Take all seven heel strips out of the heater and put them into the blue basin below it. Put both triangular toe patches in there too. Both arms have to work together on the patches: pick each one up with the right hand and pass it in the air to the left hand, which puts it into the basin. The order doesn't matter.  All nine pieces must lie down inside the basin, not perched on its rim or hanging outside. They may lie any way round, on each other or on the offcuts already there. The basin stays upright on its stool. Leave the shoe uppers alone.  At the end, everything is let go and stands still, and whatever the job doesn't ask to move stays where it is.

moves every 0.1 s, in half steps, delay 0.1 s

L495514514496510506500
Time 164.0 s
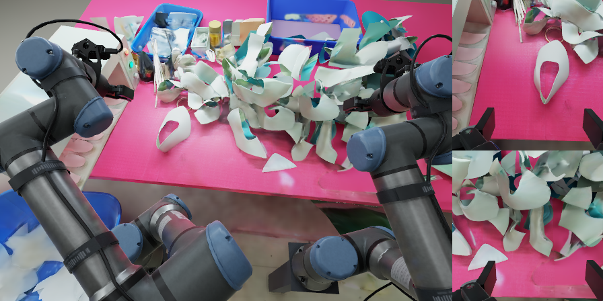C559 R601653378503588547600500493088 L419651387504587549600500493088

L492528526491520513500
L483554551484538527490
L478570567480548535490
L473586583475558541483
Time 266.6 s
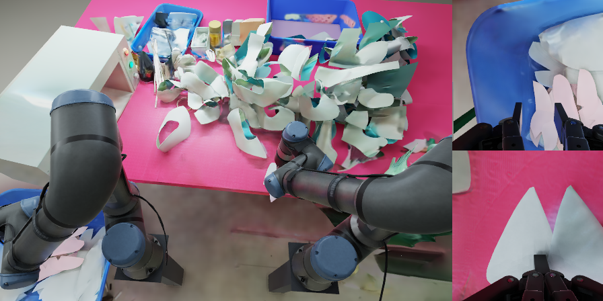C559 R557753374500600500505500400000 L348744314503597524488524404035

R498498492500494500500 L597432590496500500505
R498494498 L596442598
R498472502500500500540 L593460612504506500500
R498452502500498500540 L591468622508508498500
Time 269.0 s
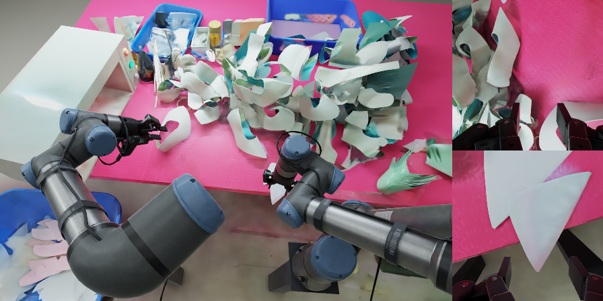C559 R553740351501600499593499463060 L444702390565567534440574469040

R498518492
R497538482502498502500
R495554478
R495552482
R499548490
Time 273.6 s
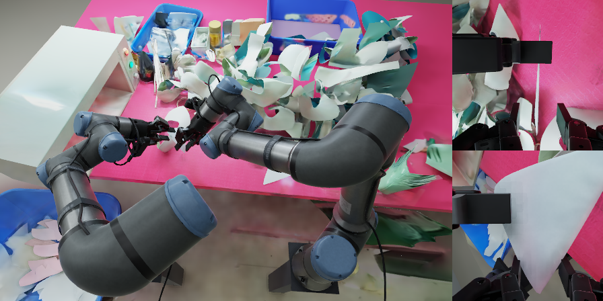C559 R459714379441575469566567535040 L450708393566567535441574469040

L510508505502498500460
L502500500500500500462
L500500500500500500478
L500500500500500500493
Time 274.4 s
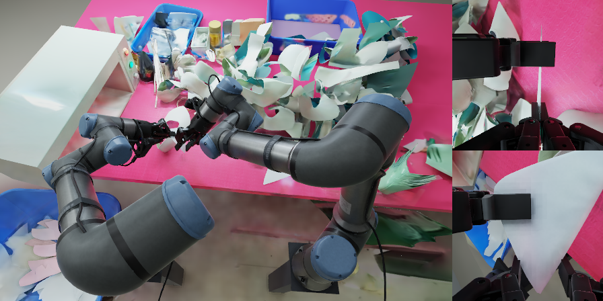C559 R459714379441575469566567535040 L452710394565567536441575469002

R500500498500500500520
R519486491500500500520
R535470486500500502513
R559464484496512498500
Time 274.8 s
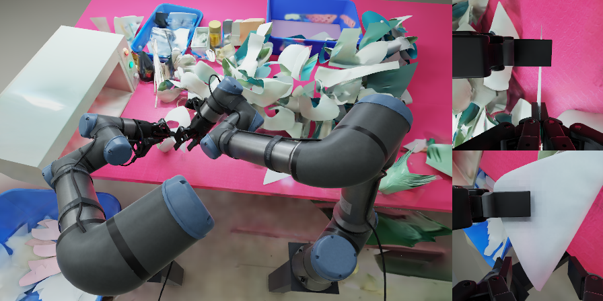C559 R460713378441575469566567534059 L452710394565567536441575469002

R567468488492522494500
R578488495487548485500 L476506493496492504498
R582504503483564481500 L453512485490482507498
R586516505479576477500 L410524470481462515498
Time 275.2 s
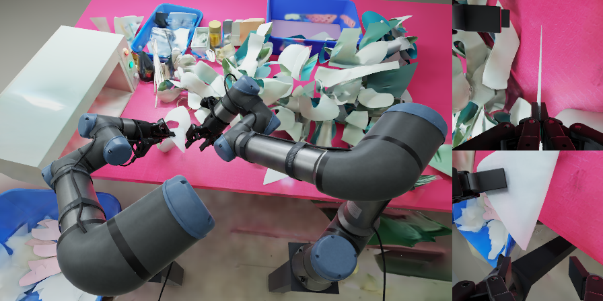C559 R473709377440576476575564517060 L450710394564568537441573466002

R586514507479574477500 L384534463475450519498
R586514505479574477500 L358540455471440522498
R586514505481576477500 L355540453471440522498
R586514505481576477500 L355538447471442522498
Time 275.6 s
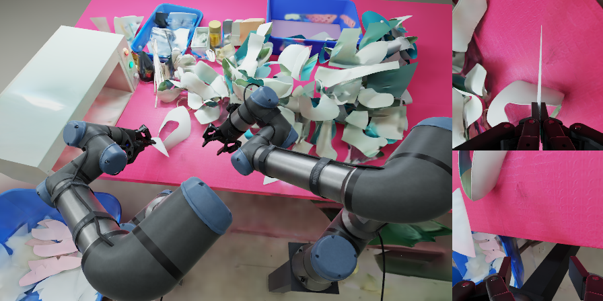C559 R488712378445583494581551471060 L429716387542580542448559438002

R586514505481576479500 L357538441471444520498
R586516503479574479500 L366534430473450518498
R586516501479574479500 L373532420477454517498
R588516503479574477500 L385528407479464513498
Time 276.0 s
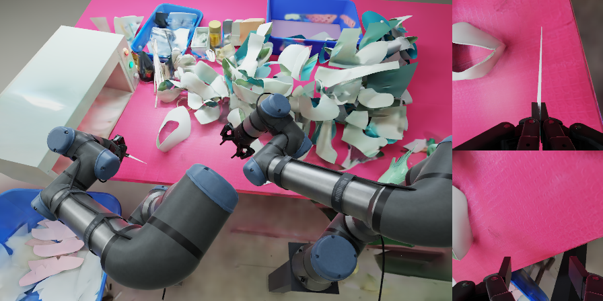C559 R504714379458590507563535430060 L403723376518592536467540414002

R588516503479576477500 L392526399481470509498
R588516503479576477500 L403520386484480505498
R588516501479576477500 L407518376488484503498
R586516503479574479500 L412518370488486503498
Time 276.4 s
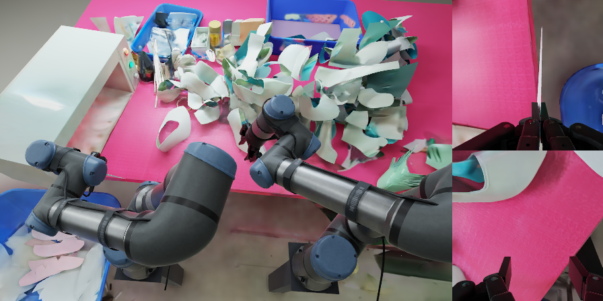C559 R520717380476597510526516405060 L383727357506596528481528406002

R586518503479572479500 L414518369488488503498
R584530503483564481500 L413526377492490502498
R582542501485558481500 L413532380496492500498
R570552502489542487480 L408546394
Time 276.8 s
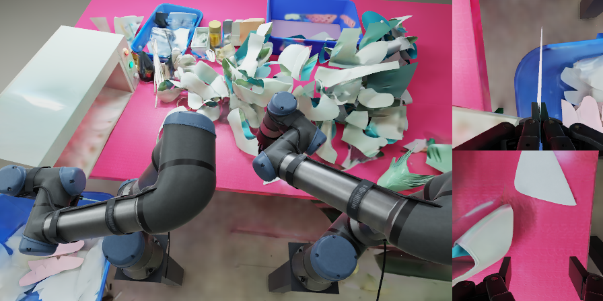C559 R536722380493600505484504401060 L367731334503598522488522403002

R562554500491532489480 L410556402502498500498
R554564501494518494460 L407574416510504499498
R552570499496514496471 L404584426514506499498
R542568501498508498461 L404598438520508497498
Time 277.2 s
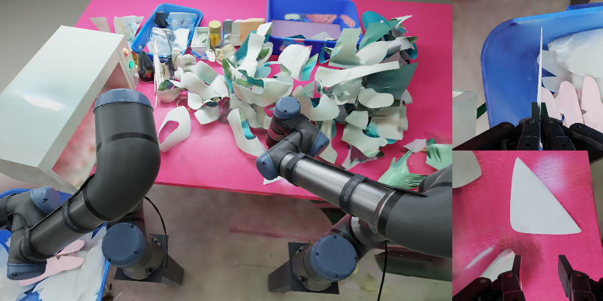C559 R547732380500600501466501406031 L350741316503597525489525404002

R534558500498504500476 L403604446522508497498
R518534501500500500486 L406612458528508496498
R508514498 L408614466528508496498
L413620479532506494498
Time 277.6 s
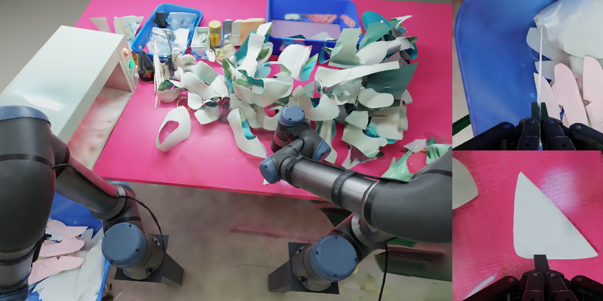C559 R553741381500600500464500407000 L331763306508591541484542410002

L417624487534504494498
L422630501539502492498
L423634509541500492498
L433626516539500492498
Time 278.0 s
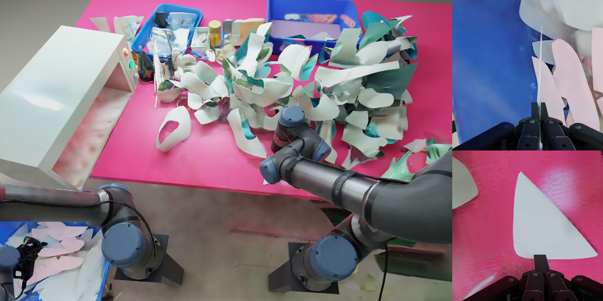C559 R552741381500600500464500407000 L318783305512581558484559421002

L441618516534500494498
L463592514522500495498
L479576511512500499498
L496556508
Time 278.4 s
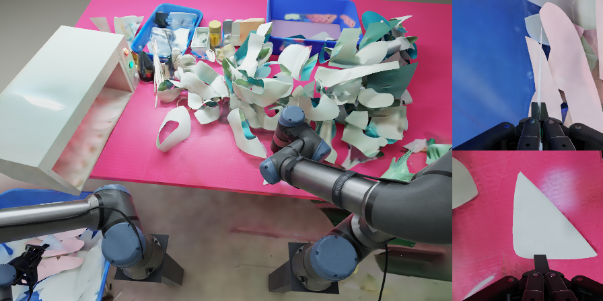C559 R552741380500600500464500407000 L308803308515568572487573433002

L498554508
L500532506
L500514504
hold
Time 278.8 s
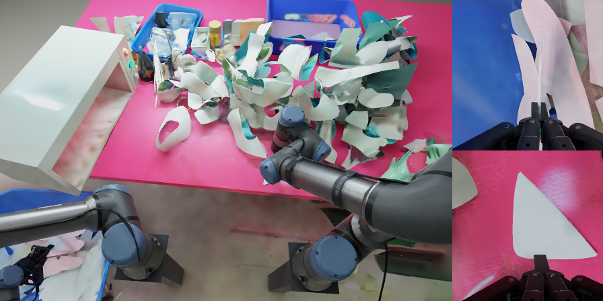C559 R552741380500600500464500407000 L308812309515567572487574434002

hold
R511506519 L500498500500500500528
R522512537500496500500 L500498500500500500528
R531522554 L500498498500500500527
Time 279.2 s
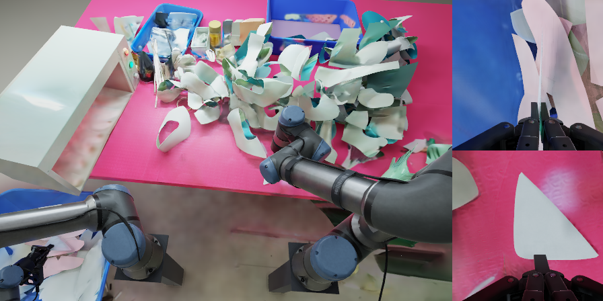C559 R553742382500600500464500407000 L308811309515567573487574434010

R531526556500494500500 L500498498500500500514
R522532539 L497480484
R513532525 L494462470
R504536508 L498442462496500500500
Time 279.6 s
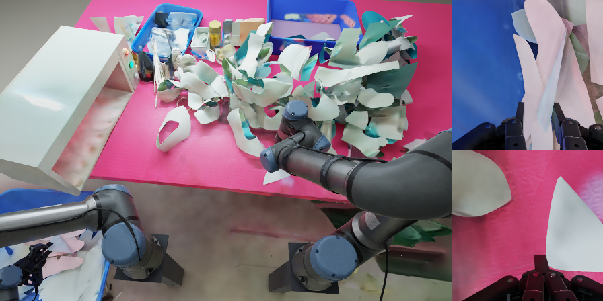C559 R558746390500600500467500406000 L307809307515567573487574434030

R504538504 L504436466494500502500
R502530500 L529412478482500503500
R502520500 L551392489472500506500
R500512496 L572372500461500508507
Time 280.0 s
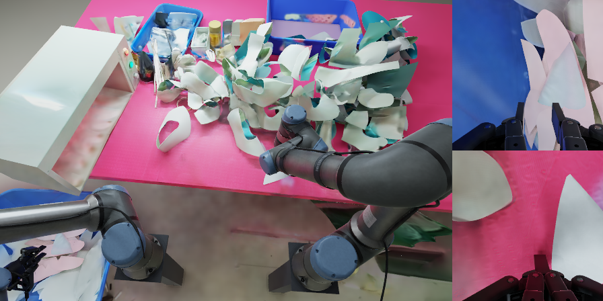C559 R558752391500600500467500406000 L310796302514572568486569429030

R498510492 L578366505459500508507
R495506486500496500500 L585366513461498508509
R491502483500494500500 L587370521463496508500
R489500481500488500500 L590378532468494506500
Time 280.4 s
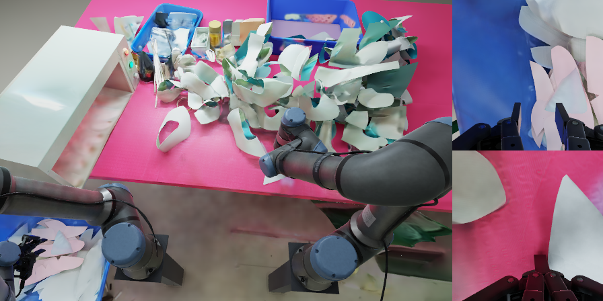C559 R558754389500600500468500405000 L325772304510587548484549415039

R489500481500486500500 L592380538468492504500
R489500481500484500500 L597386546472492504500
R489500481500486500500 L601388554474490504500
R491500481500486500500 L600400564480492503500
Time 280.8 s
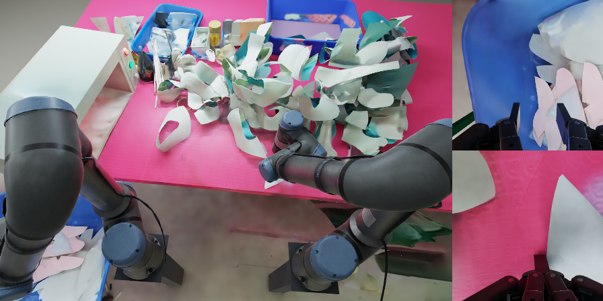C559 R556754385500600500476500403000 L342750311505595531487531406040

R491500481500484500500 L600408572484494501500
R491498479500484500500 L597426586490498501500
R491498479500484500500 L596438596
R491500479500486500500 L595456610500504500500
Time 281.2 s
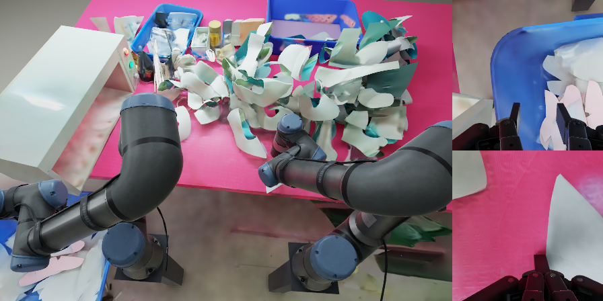C559 R554753382500600500485500401000 L360734325503598522489522403040

R493500480500484500500 L595466620506508498500
R491500479500484500500 L592478630510512497500
R493500480500484502500 L590482634512512497500
R493500480500486500500 L592482630512516497500
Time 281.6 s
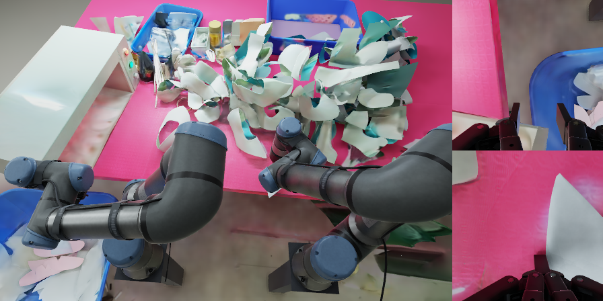C559 R553753378501600500495500400000 L377728347505597525485526405040

R495500480500486500500 L597478626514518497500
R495498480500486500500 L603470612517526491500
R495500480500486500500 L610466605521532489500
R497496488502490500500 L619454587523544483500
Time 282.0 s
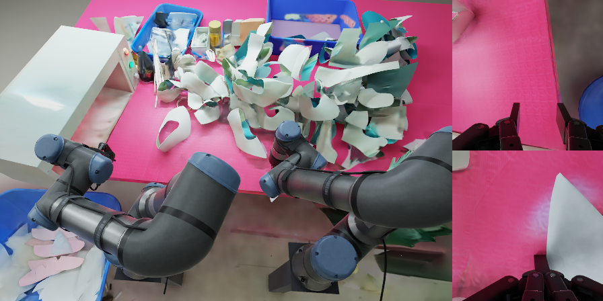C559 R552753374500600499504499400000 L395724369512594533474535410040

R498494498 L626448576527550482500
R500474504500500502540 L633438558530560476500
R498456502500500500540 L639434551534566474500
R498448494500490500540 L640430543534570474500
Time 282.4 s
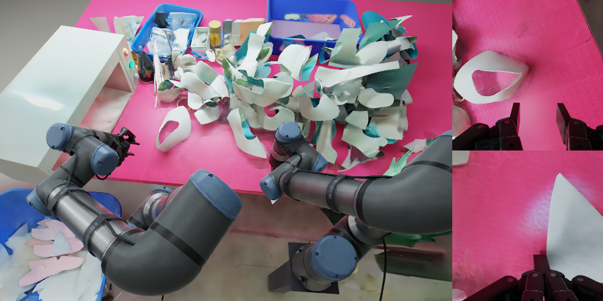C559 R552751373500600500507500400007 L418714382536584541453554431040

R499458486500478500540 L636432540534568476500
R499474478500462502536 L604448530525552481500
R500484474500452502525 L577462523519538485500
R500492470500446500512 L535482510508518493500
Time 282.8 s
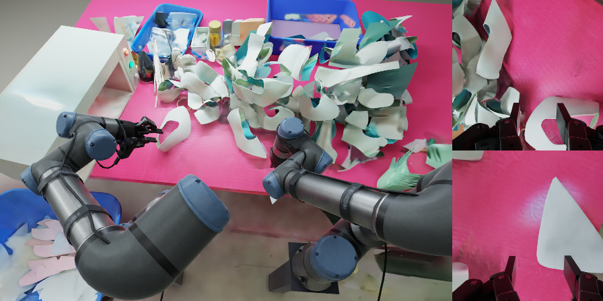C559 R552744370500600500522500403056 L441703389562569536441572464040

R500494470500446500500 L516492505504508496500
R500494470500448500500
R500494470500448500500
R500492468500448500500
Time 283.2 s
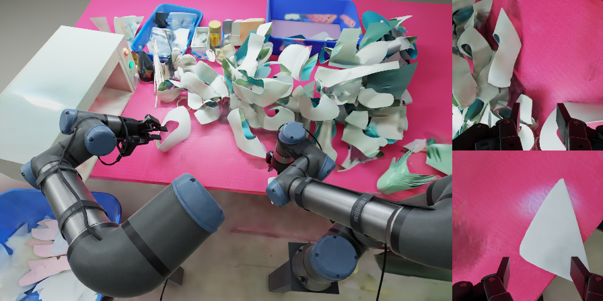C559 R552743365500600500553500416063 L444702390566567534441574469040

R500492468500446500500
R500492468500446500500
R498494470500446500500
R500494470500448500500
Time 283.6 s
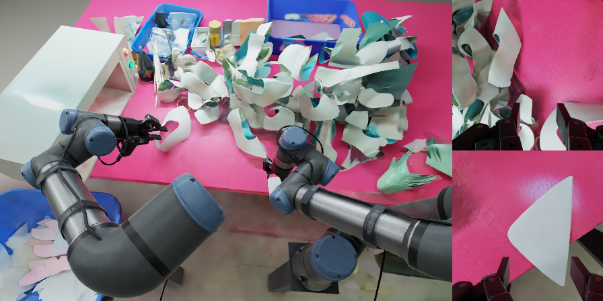C559 R552741359500600500579500438063 L444702390566567535441574469040

R500494470500448500500
R500494474500456500500
R499496478500464500500
R501498488500480500500
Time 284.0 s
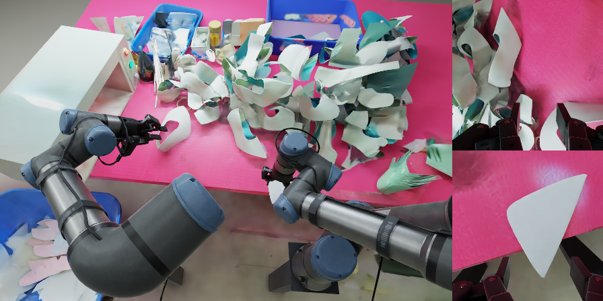C559 R552740354500600500594500465063 L444702390566567535441574469040

R500498496500492500500
hold
hold
R499518490500498500500
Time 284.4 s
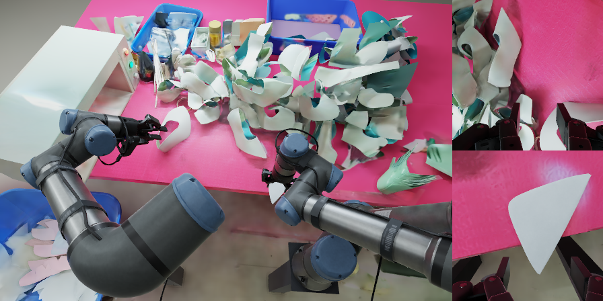C559 R552740352500600500596500470063 L444702390566567535441574469040

R497538478500496500500
R498552474
R497552478500496500500
R499548488
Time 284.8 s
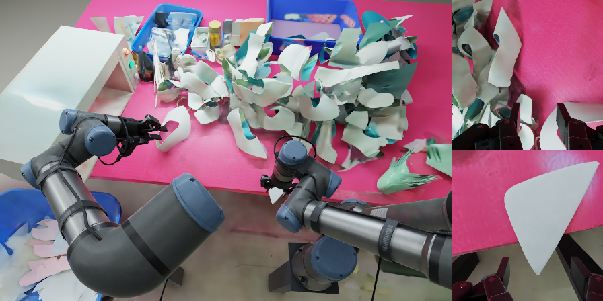C559 R551747349500600500596500472063 L444702390566567535441574469040

R498546494
R500540500
R500540500
R500524500500500500460
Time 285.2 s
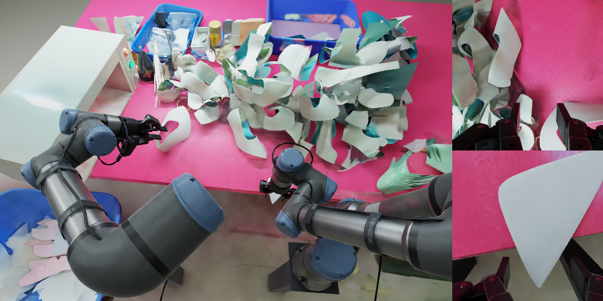C559 R551755348500600500596500473063 L444702390566567535441574469040

R500510500500500500460
R500498500500500500460
R500498500500500500460
R500500500500500500460
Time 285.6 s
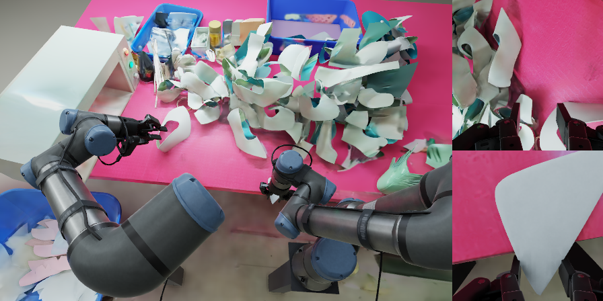C559 R551757348500600500596499473041 L444702390566567535441574469040

R498500502500500500460
R498478502500500500460
R498456500
R494434502
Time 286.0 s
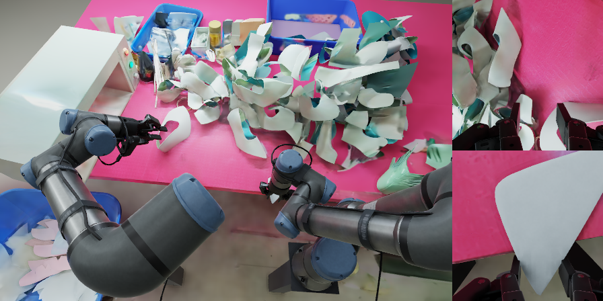C559 R551753348501600499596499473041 L444702390566567535441574469040

R490430503
R459424516
R432420524
R396420536500496504490
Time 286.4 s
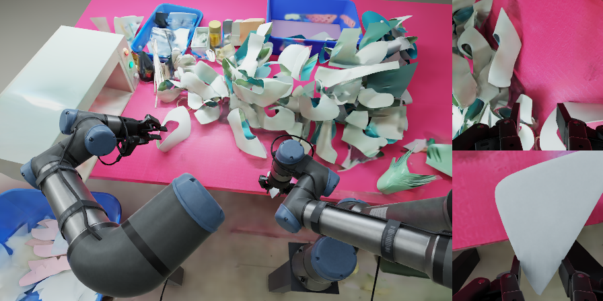C559 R547742350500600500596499473041 L444702390566567535441574469040

R383422539500494508490
R367436544499484518490
R363444546498476526490
R357458549496466534490
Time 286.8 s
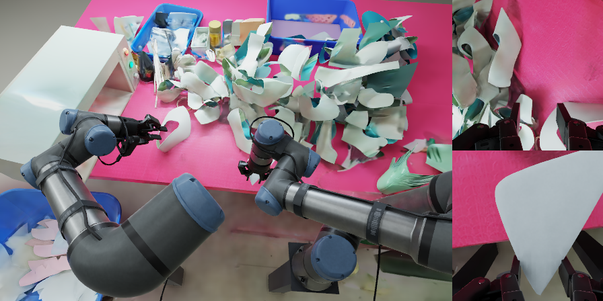C559 R525728357493600499598507479041 L444702390566567535441574469040

R355462551496462538490
R353468551495458544490
R353470549495456546490
R353470549495456546490
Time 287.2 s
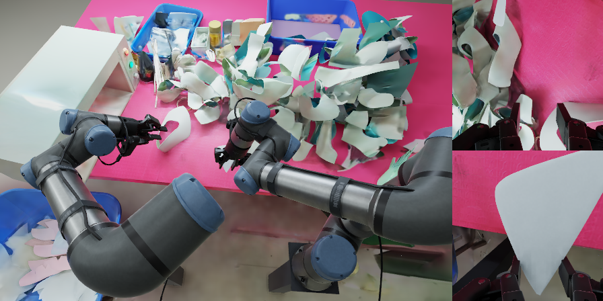C559 R498721366469595492595531503041 L444702390566567535441574469040

R353472549495456546490
R357472549495458544490
R363474548495458542490
R396478536496468532490
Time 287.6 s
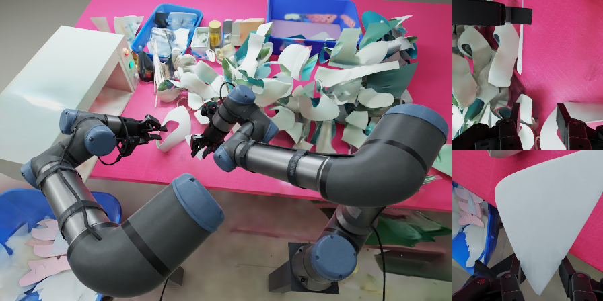C559 R468715376446581475576559528041 L444702390566567535441574469040

R424484525497476524490
R465494512499490512490
R486500507500496504490
hold
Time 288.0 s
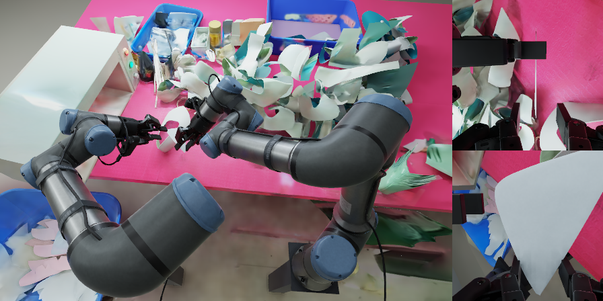C559 R459713379441574469566567535041 L444702390566567535441574469040

hold
hold
hold
L510510505
L519520511
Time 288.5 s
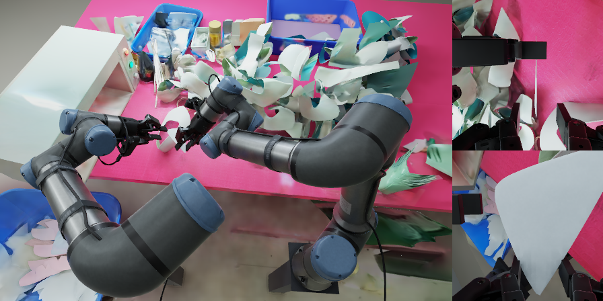C559 R459713379441574469566567534041 L444702390566567535441574469040

L531532516
L535534516
L533532516
L529530514
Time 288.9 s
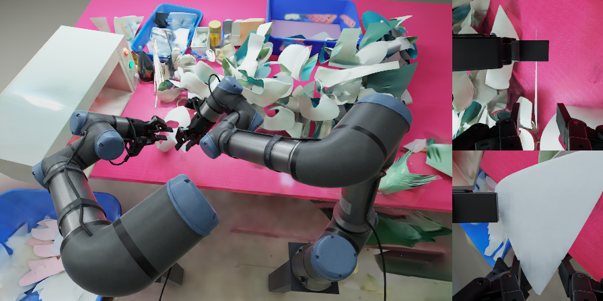C559 R459713379441575469566567534041 L449707393566567535441574469040

L517518509498500500460
L510510503498500500460
L502500500500500500463
L502500500500500500478
